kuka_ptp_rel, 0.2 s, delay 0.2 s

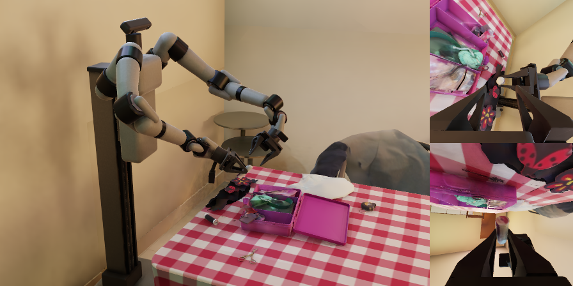R joints -48 49 -89 -112 -117 8 -46, 450 -52 122, 84 21 -50, -28 96 -6, 20. L joints -45 16 -37 -65 20 51 -83, 487 -15 161, -33 -79 -51, -70 -15 70, 56. Camera 906 -1659 837, -32 88 -34, 94 34 0

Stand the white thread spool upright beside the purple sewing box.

R: PTP_REL {A1 -0.09, A2 -0.17, A3 -0.22, A4 0.12, A5 0.07, A6 0.15, A7 -0.07}
R: GRIP(15.8)
L: PTP_REL {A1 0.00, A2 -0.10, A3 -0.17, A4 0.19, A5 -0.41, A6 -0.73, A7 -0.46}
L: GRIP(56.0)
